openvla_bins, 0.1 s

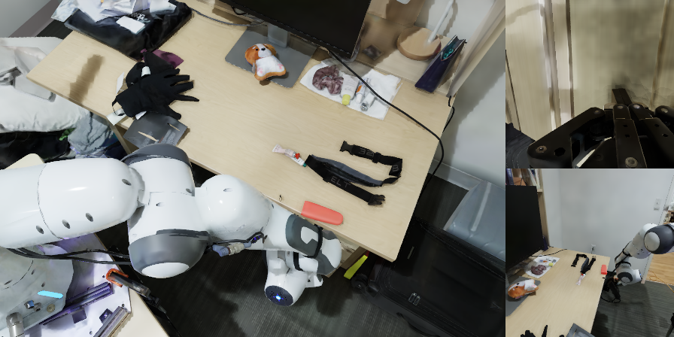R 205 175 1147, 42 -36 84, 31 -81 -50, 0. Camera 931, 0 -45 -89

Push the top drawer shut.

123 134 122 129 128 128 1
